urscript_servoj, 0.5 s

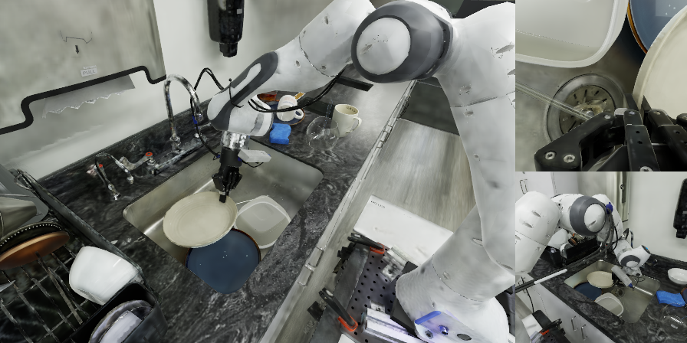R joints -9 43 5 -100 31 124 -28, 597 46 -65, -18 49 -85, 7 87 49, 6. Camera 214 455 542, 41 -64 -66, -81 -59 7
servoj([-0.1631, 0.7510, 0.0799, -1.7376, 0.5417, 2.1640, -0.4902])
rq_move(238)

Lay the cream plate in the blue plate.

servoj([-0.0960, 0.6252, 0.1006, -1.8907, 0.4165, 2.2471, -0.6836])
rq_move(255)
